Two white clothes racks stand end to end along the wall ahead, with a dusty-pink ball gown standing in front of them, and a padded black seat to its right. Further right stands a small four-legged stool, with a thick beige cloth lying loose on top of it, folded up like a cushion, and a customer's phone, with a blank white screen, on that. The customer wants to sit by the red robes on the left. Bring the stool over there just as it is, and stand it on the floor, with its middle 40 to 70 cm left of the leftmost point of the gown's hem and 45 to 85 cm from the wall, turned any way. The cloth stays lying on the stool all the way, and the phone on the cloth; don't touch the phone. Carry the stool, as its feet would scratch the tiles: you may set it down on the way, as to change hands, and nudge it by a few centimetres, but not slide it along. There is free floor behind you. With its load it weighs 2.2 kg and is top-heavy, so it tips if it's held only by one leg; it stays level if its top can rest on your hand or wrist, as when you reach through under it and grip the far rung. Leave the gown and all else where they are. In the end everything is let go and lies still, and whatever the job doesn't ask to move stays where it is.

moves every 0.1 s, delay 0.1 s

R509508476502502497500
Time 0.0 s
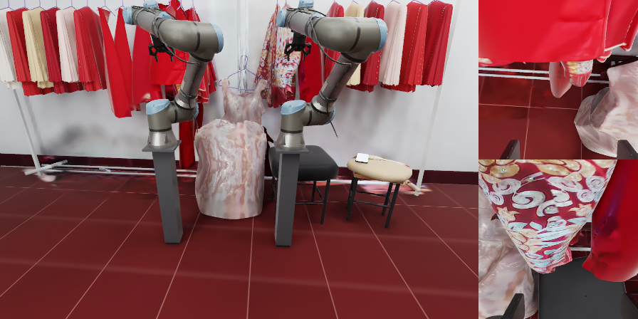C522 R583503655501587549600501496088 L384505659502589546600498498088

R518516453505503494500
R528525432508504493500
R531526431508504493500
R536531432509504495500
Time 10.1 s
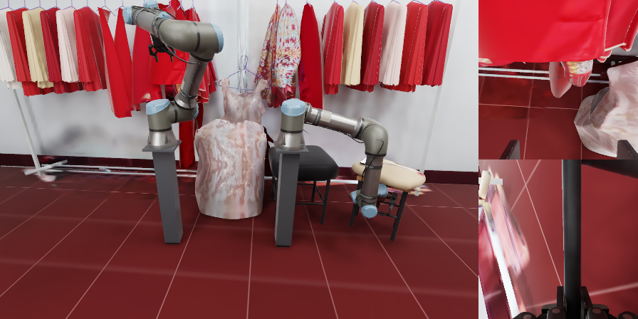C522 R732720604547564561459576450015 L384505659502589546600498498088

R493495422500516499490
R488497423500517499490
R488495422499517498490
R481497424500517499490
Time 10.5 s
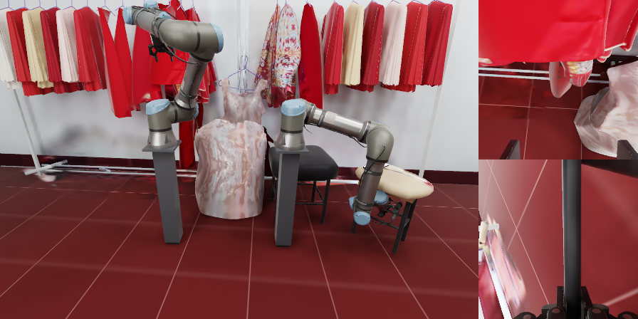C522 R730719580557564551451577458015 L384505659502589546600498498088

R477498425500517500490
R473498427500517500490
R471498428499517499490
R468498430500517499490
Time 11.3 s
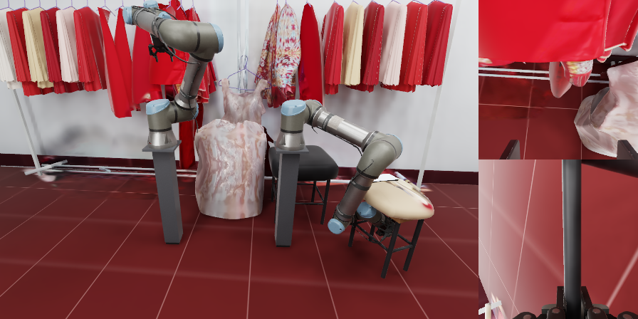C522 R711719530573564524439577481015 L384505659502589546600498498088

R489498479499505499490
R497498493
R499498495
R501498499
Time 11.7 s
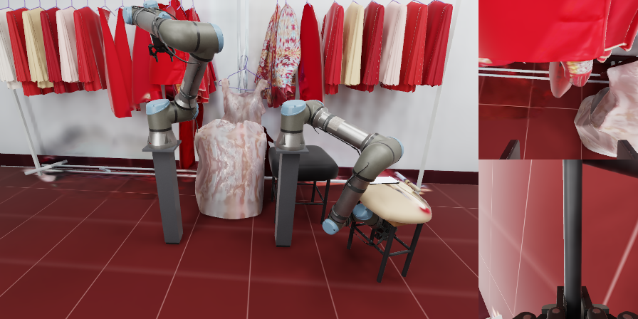C522 R707719523574564519438577484015 L384505659502589546600498498088

R501498499
R501498499
R501498499
R501498499
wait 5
R497500496500502500490 L495513491498499499500
R494500492 L490526481495498498500
R483500477501506500490 L485540471492496496500
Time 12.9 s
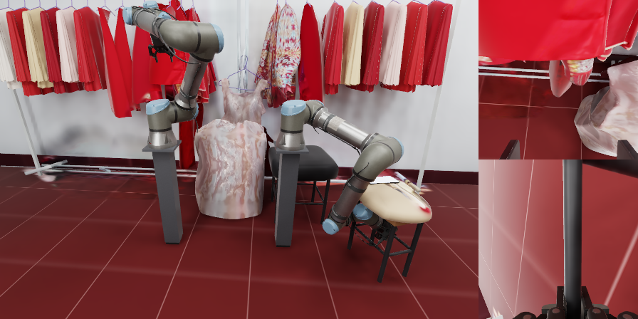C522 R707718522575564518438577485015 L383507658503589545600498499088

R475502467501509500490 L484544469491496495500
R462501451501514500490 L481550466491496494500
R456502446500516500490 L480553465491496494500
R449502440500517501490 L478556462490495493500
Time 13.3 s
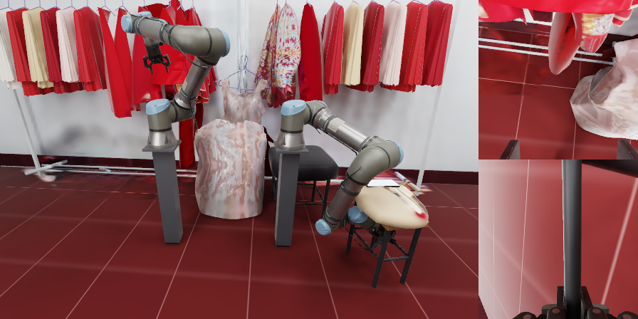C522 R698718508577563509437577493015 L378523646507593536600491504088

R448502440500517501490 L478557460490495493500
R445502441501517501490 L477558457490495492500
R444502442500517500490 L478559456491495492500
R442502445500517500490 L478559455491495491500
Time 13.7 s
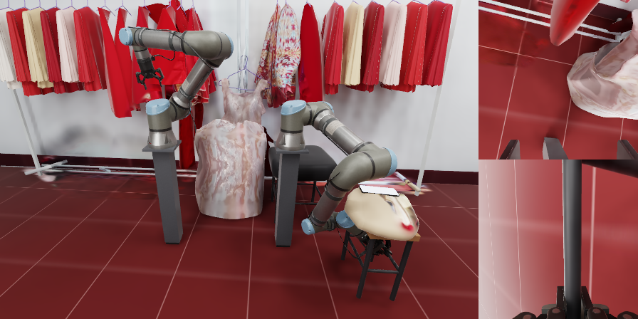C522 R680718485576564493436577506015 L370544632514596525598482512088

R441502446500517500490 L478559454491495491500
R438501448501518500490 L478559453492495491500
R437501450501518500490 L479559452493495491500
R434502454501518500490 L480558451494495491500
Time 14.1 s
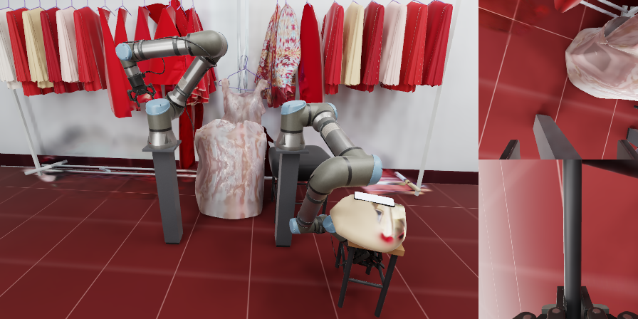C522 R656718461572564474440577522015 L362568613525596516594472521088

R433502456500518500490 L481557450494495491500
R431502459500518500490 L483556448495495491500
R430501462500517500490 L486555447495495491500
R427502465501517500490 L489554446496495491500
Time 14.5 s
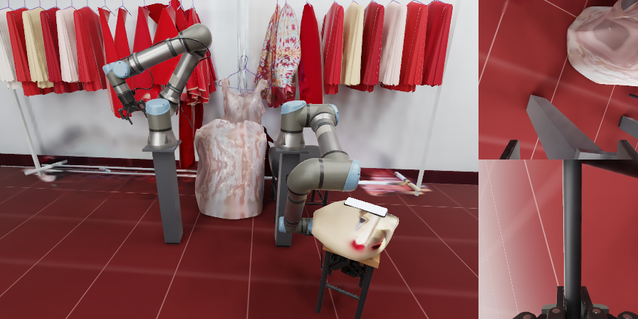C522 R632718445565564458446577534015 L356588594535593512588463529088

R426502468501517500490 L490553446496495492500
R424501471500518500490 L493552445497495493500
R423501473500518500490 L495551444496495493500
R421501477500518500490 L499550444497495494500
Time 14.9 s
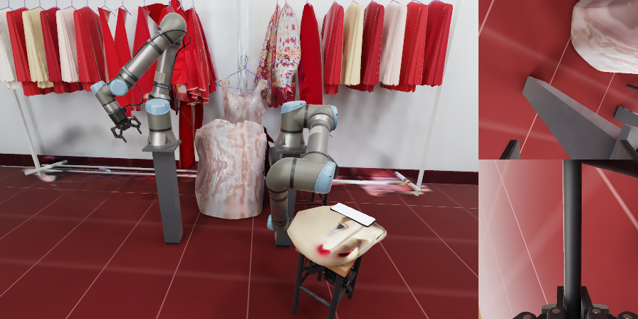C522 R605718432554564445455577545015 L354607574543590510582456536088

R422502480501517499490 L500549444497495494500
R420501483500517500490 L504549444497494496500
R420500483500516500490 L505549444497494496500
R419500487500516500490 L509549444497495497500
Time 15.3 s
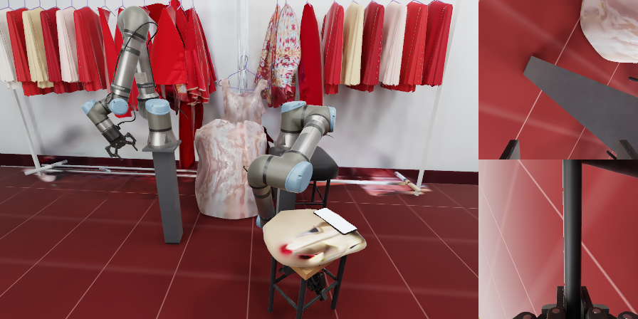C522 R581719425543564436464577553015 L354623556547588510578453543088

R419501487501515500490 L509549444497496497500
R419501490500515500490 L511550443496496499500
R419501491500515500490 L511551444495495499500
R418500494500515499490 L514552445494496500500
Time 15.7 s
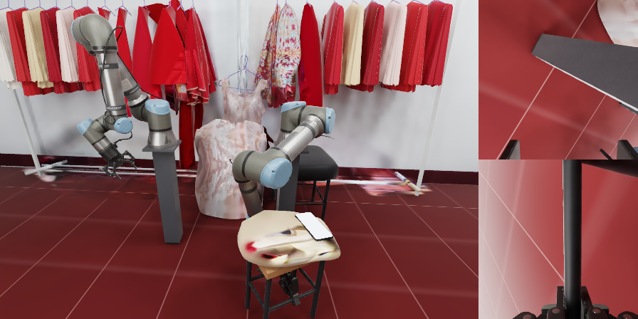C522 R552719420530564429475577559015 L359641536549587509574453549088

R418500495501515499490 L515553445494496500500
R417500496500514500490 L518554446493497502465
R418501496500514500490 L518555446493496502465
R419501497500513500490 L520556449492497503466
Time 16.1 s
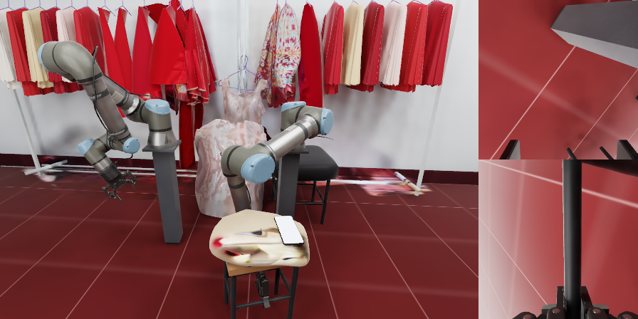C522 R523719417517564425486577562015 L365660516548588504572458556080

R419502498501513500490 L521556449491497503481
R425503499500512500490 L523555452490498504500
R430504500500512500490 L523555453489498504500
R445505500500509500490 L523554455488499504500
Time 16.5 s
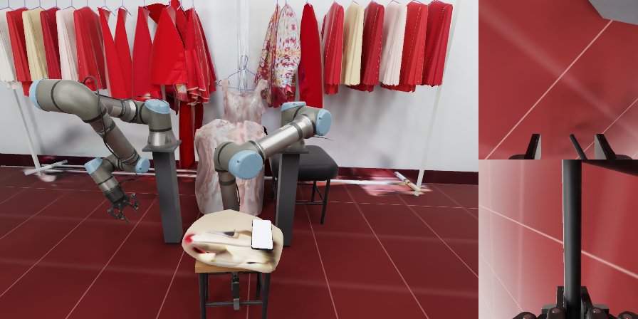C522 R494719415505564423496577564015 L373680498545589495571468563053

R456508502501507500490 L524554457488499504500
R474510501500504500490 L524552459487499504500
R483512502500503499490 L524551461487499504500
R495513501 L523549463487499504500
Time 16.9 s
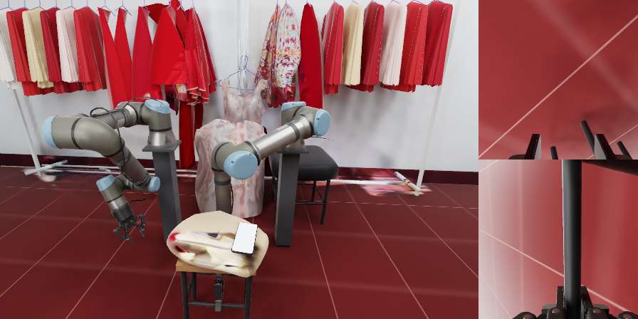C522 R479721415499564423501577564015 L382699483541589481571482568053

R498512501 L523547464487500504500
R502510500 L522544467487500504500
R502510500 L521541469487500503500
R502508500 L519535473489500503500
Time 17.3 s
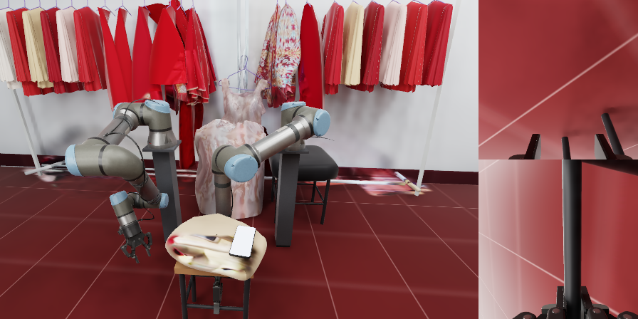C522 R478724415498564423502577564015 L390716470537587466572497570053

R501507501 L518532476490501502500
R501504501 L511519487494501502500
R501503501 L505509495
R501502500
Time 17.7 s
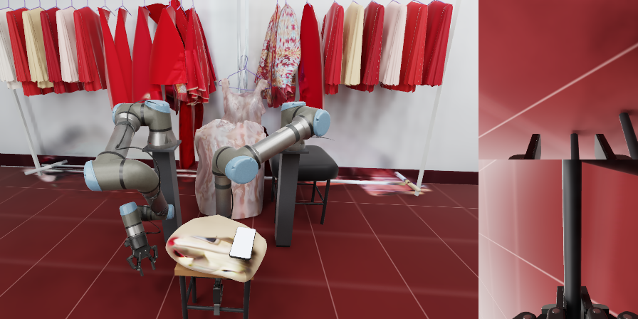C522 R478726415498564423502577564015 L396725463534583457572506569053

R501502500
R501502500
hold
hold
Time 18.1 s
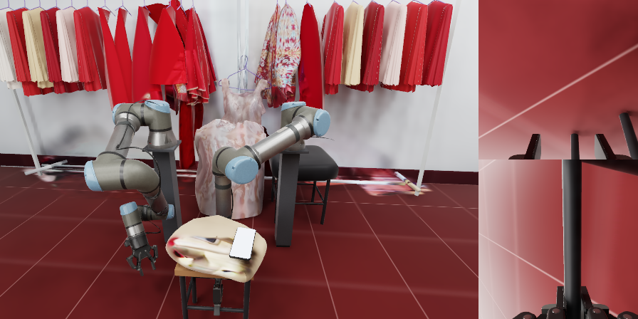C522 R478726415498564423502577564015 L396725463534583457572506569053

hold
R501501500499500500538
R501502500497500500538
R501502500495500501538
R500504501495501500527
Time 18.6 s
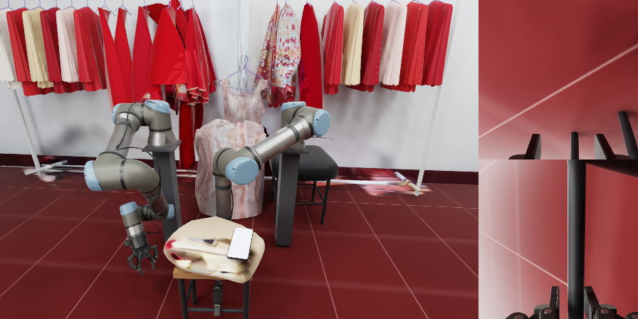C522 R478726414498561421502579561039 L396725463534583457572506569053

R500503502496501500514
R500503502
R501499505
R501496507499500500500
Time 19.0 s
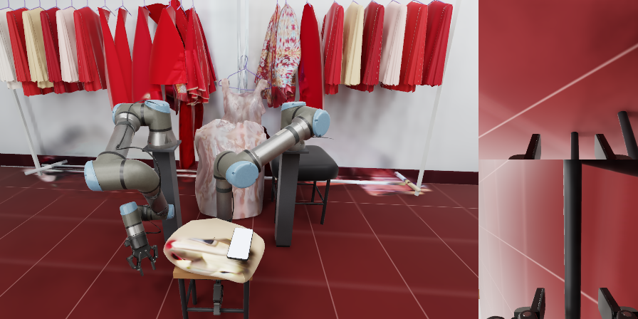C522 R478727415498558419502582558053 L396725463534583457572506569053

R501488516498500500500
R499482521496500500500
R501474531495500500500
R501470536494500501500
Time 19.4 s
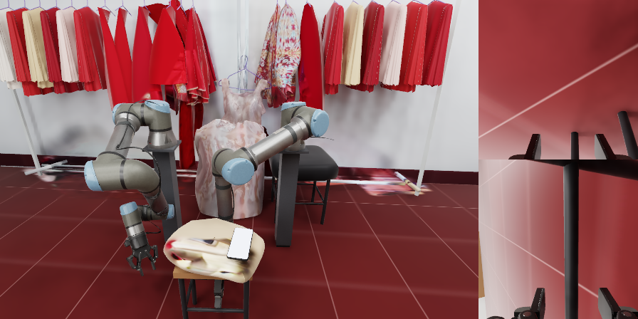C522 R479721421498554416502584554053 L396725463534583457572506569053

R502467547493500501500
R501468553491500501500
R502471562490500500500
R503474566490500500500
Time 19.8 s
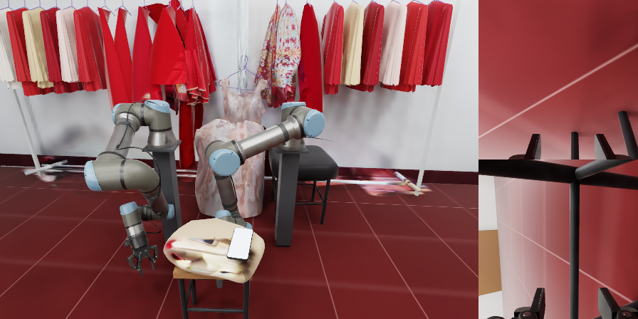C522 R479710440498545411501589545053 L396725463534583457572506569053

R504479570490501500500
R503482572491501501500
R519494565499500499500 L501499500
R535502558508498497500
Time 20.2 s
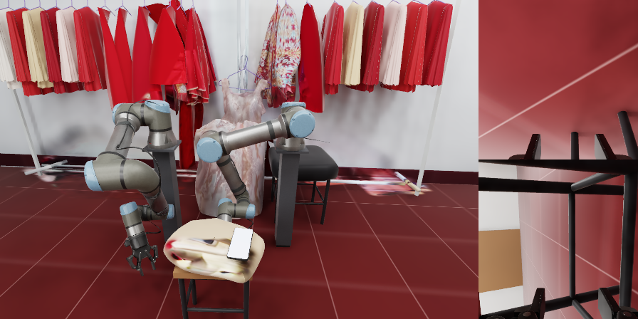C522 R481703465497536407502593536053 L396725463534583457572506569053

R559513542518493493500 L503499500500500501500
R569517532521489491500 L504500500
R581521520526484489500 L508500501501499502500
R585522517528482488500 L509500501501499503500
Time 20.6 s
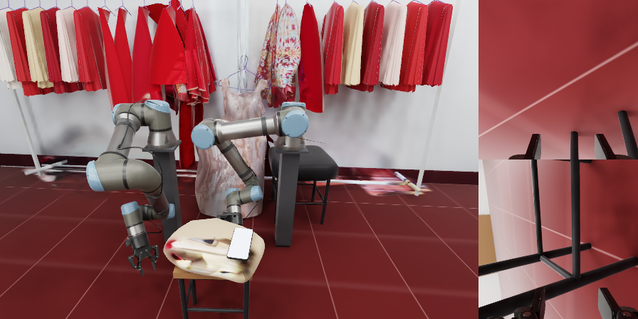C522 R504709478512557419504581558053 L397725463534584457572507569053

R589519511532480489500 L511500502502499505500
R590515510532479490500 L512500502501500507500
R589509507532478493500 L516500504502499509500
R587505507532478495500 L520500505502499510500
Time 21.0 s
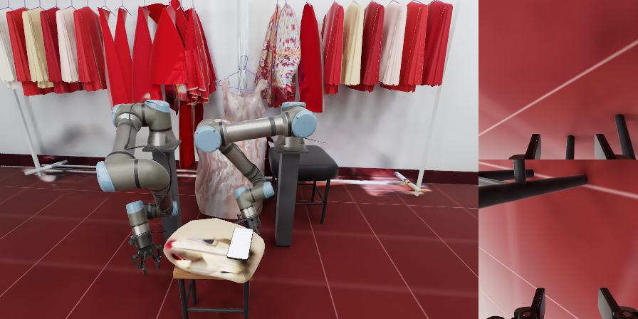C522 R532714483534579449495556583053 L401725464528586458571511570053

R581500506530479500500 L526501509503498512500
R576497506527480504500 L532501510503498513500
R565494505522483508500 L541501516503496516500
R557493504518485509500 L546500519503496517500
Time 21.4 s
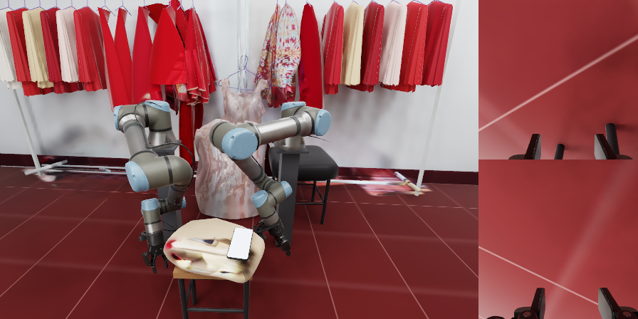C522 R563714486540592494468520593053 L412725468514591462566521572053

R544492503513488510500 L553498524500494520500
R537493502510489509500 L555496526497493521500
R527494500507492509500 L558490525490490522500
R522494498505493508500 L557485523485489522500
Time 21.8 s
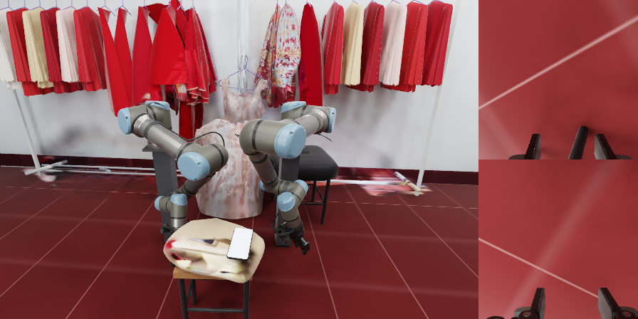C522 R578712487528595511454503589053 L432724478493591458552539576053

R516496497503495507500 L558478515478487521500
R513497497502496507500 L560473510475486519500
R509499498502497506500 L562469502472485516500
R506499499501497505500 L564467500471485514500
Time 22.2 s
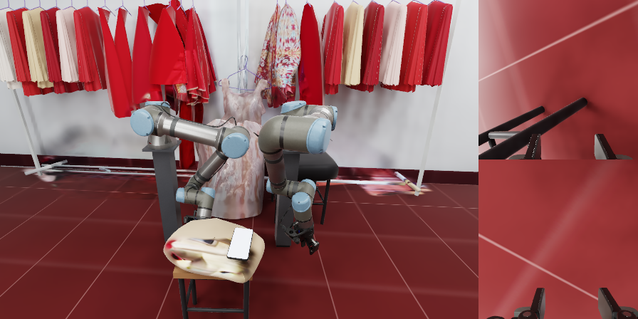C522 R582711486519597515450497587053 L450716482483574435529567568053

R503500500501498504500 L563467497471485511500
R502501502500498504500 L561467497473485510500
R501501502501499503500 L551474498477485508500
R501501501 L543479500480486507500
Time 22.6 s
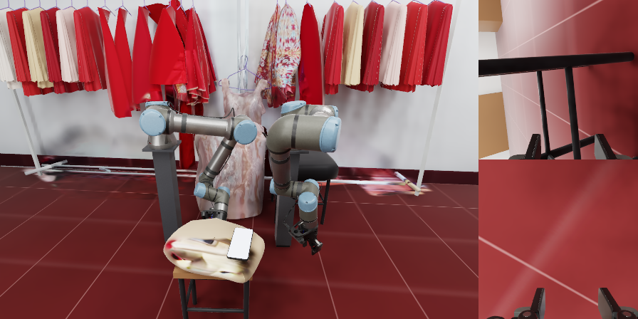C522 R584711486513598515448494585053 L474703482491541409506591540053

R501501502 L523489501488491504500
L509495500495496502500
L499501500
hold
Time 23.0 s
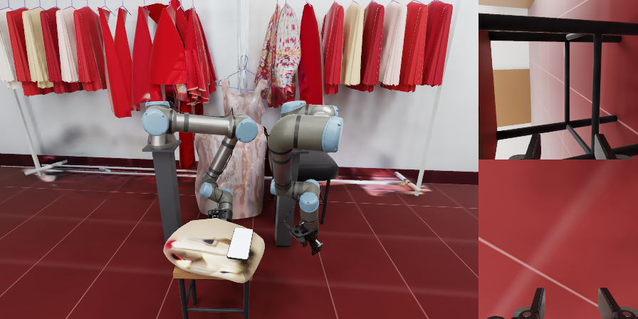C522 R584711486513598516448493585053 L480700483498531405501595531053

hold
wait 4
L500500493
L500500486
L499502465502500499500
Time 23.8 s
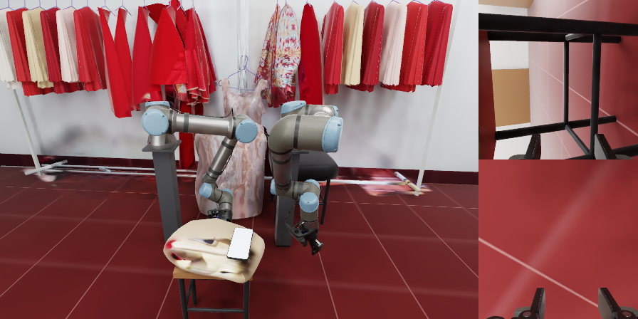C522 R584711486513598516448493585053 L480701481498531405500595531053

L498504450503500499500
L495507436505500500500
L496509435505500501500
L495513433507500500500
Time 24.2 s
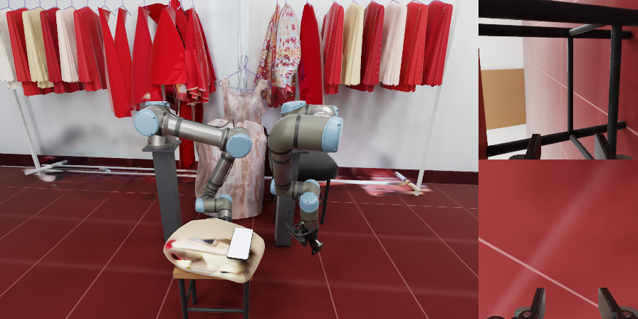C522 R584711486513598516448493585053 L480703461498536407500593536053

L495516434508500500500
L495520436510500499500
L496523439510500500500
L496527444509500499500
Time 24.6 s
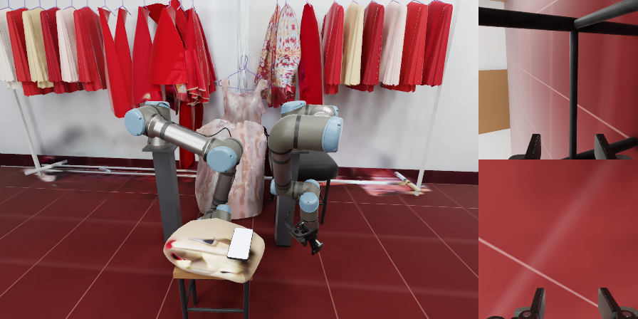C522 R584711486513598516448493585053 L480710438498546411501589546053

L496530447508500500500
L496531456508500500500
L497530461507500500500
L497525471505500500500
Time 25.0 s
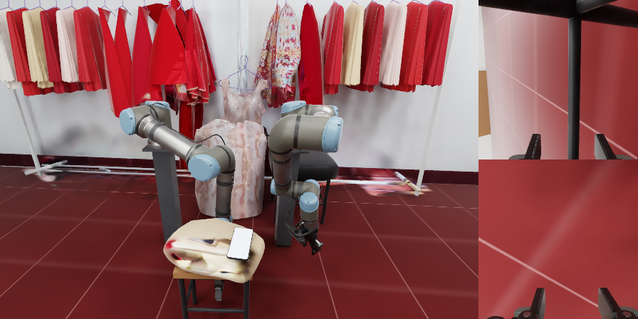C522 R584711486513598516448493585053 L480721421498555417500583555053

L497521476504500499500
L498513486
L498508491
L499503497
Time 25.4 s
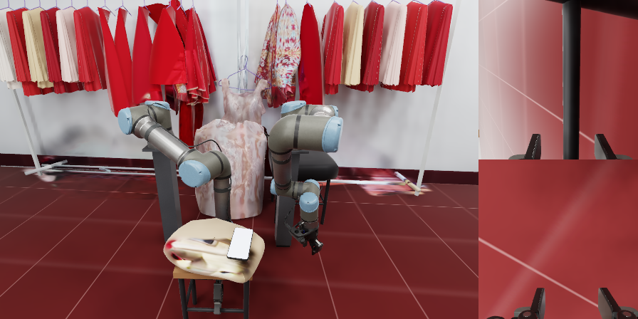C522 R584711486513598516448493585053 L479726415499558419501581558053

L499502499
L499500500
hold
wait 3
L500499500501500500460
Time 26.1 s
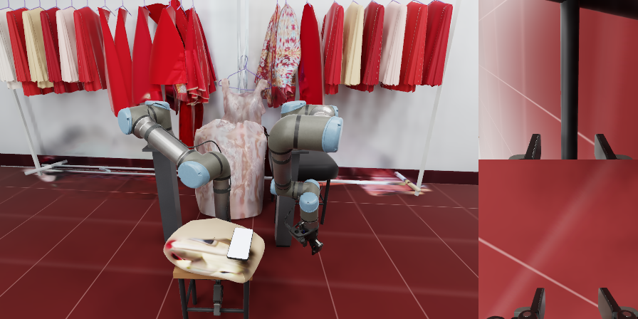C522 R584711486513598516448493585053 L479727414499558419501581558053

L500498500501500500460
L501498500502500500460
L500499500502500500463
L500500501503500500478
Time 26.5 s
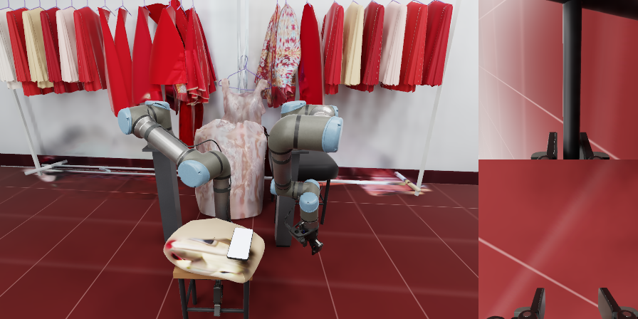C522 R584711486513598516448493585053 L479727415499560420501580560015

L501499500502500500486
L501497500502500500486
L501496499503500500486
L501491499
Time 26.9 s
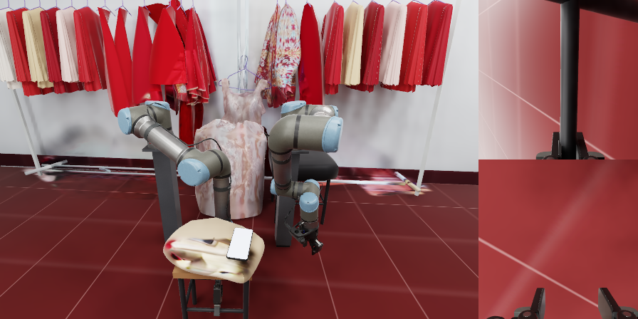C522 R584711486513598516448493585053 L479727415499562421500579562015

L502488498502501499490
L502483498
L503482498
L498483499
